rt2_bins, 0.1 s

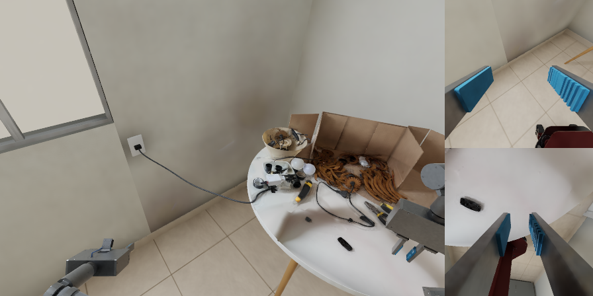R 371 -517 101, 0 0 -100, -61 -79 1, 25. L 462 366 -36, 75 -1 -66, 0 -100 2, 74. Base. Head 0 36. Camera 53 0 696, 81 0 -58, 0 -100 0

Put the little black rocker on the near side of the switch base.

0 128 128 128 128 128 128 169 128 128 128 128 128 128 0 132 127 130 128 128
